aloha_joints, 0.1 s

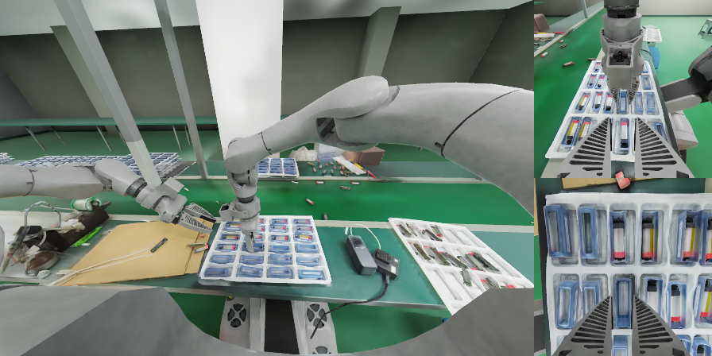R joints 18 9 -118 -77 90 -64 19, 153 101 34, -1 -1 -100, 100 -4 -1, 32. L joints -47 82 162 -91 -52 -21 -66, 154 249 152, 0 -76 -65, -100 0 0, 38. Base. Camera -236 24 577, 86 2 -50, 1 -100 -2
[-0.819, 1.426, 2.819, -1.583, -0.914, -0.363, -1.160, 0.32, 0.313, 0.160, -2.052, -1.351, 1.564, -1.120, 0.327, 0.26, 0.000, 0.000, 0.000]

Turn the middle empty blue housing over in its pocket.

[-0.819, 1.426, 2.819, -1.583, -0.914, -0.363, -1.160, 0.33, 0.313, 0.161, -2.054, -1.347, 1.560, -1.119, 0.331, 0.33, 0.000, 0.000, -0.001]
